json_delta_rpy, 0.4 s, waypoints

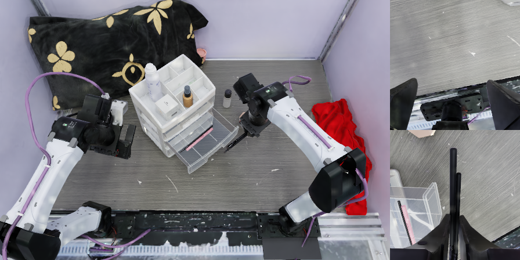R 272 -180 174, 31 -18 -93, -77 -63 -13, 11. L 200 248 191, 40 -11 -91, -26 -97 0, 87. Camera -174 -10 966, 49 1 -87, -1 -100 -1

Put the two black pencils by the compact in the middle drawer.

{"right": {"position": {"x": 23.1, "y": 125.0, "z": 18.4}, "rotation": {"roll": 3.4, "pitch": -4.9, "yaw": 8.1}, "grip": 0.00}, "left": {"position": {"x": -0.1, "y": 0.2, "z": 0.1}, "grip": 1.00}}
